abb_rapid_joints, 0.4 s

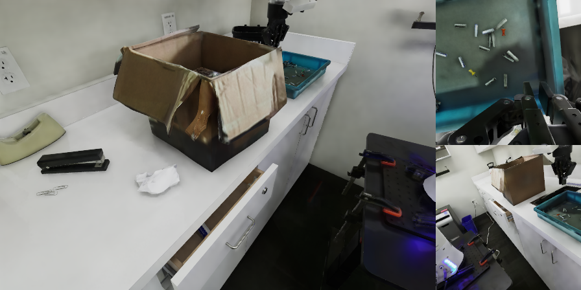R joints -9 28 -20 -88 9 114 -7, 619 -288 153, -3 0 -100, 41 91 -2, 15. Camera 398 623 439, 35 -68 -64, -89 -45 -1
MoveAbsJ [-8.5,28.1,-19.8,-88.0,9.1,113.9,-7.3], vmax, fine, tool0;
g_MoveTo 14.6;

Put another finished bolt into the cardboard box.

MoveAbsJ [-14.3,41.4,-17.8,-82.2,14.2,122.1,-14.9], vmax, fine, tool0;
g_MoveTo 14.4;
